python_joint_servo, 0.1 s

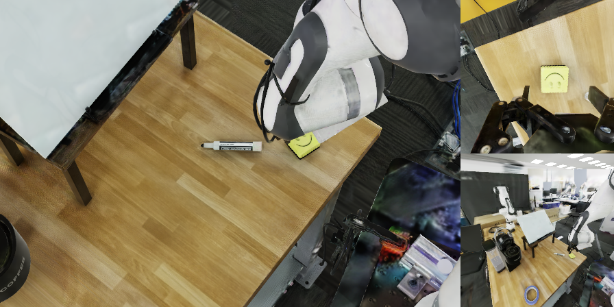R joints -30 28 -5 -144 11 172 -16, 352 -268 67, -2 0 -100, 51 86 -1, 88. Camera 204 352 1173, 20 -41 -89, -90 -44 0
arm.servo_j([-0.524, 0.496, -0.083, -2.508, 0.190, 3.004, -0.273])
arm.gripper.move(0.088)

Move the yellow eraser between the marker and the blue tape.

arm.servo_j([-0.547, 0.503, -0.061, -2.497, 0.208, 3.011, -0.290])
